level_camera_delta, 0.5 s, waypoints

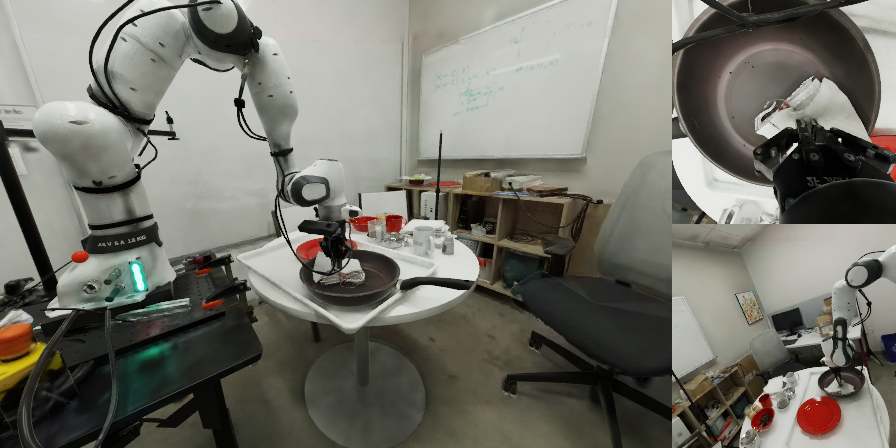R -16 365 754, 2 100 -1, -80 2 60, 10. Camera 415, -2 28 96, 100 5 0

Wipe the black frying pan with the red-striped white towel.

R519504473501501503490
